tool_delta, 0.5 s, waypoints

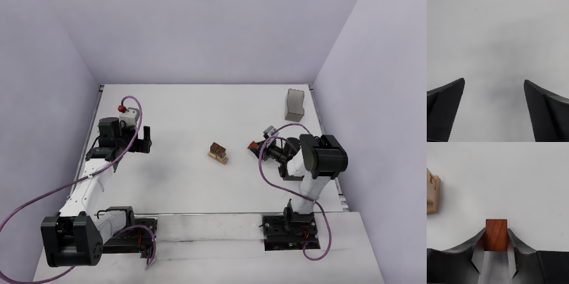R 209 905 525, -70 26 66, 69 0 73, 30. L -273 786 477, 19 61 77, 98 -5 -20, 91. Camera 940, 2 86 52, 100 -3 0

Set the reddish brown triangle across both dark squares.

R495498497501493504549 L500500500500500500500
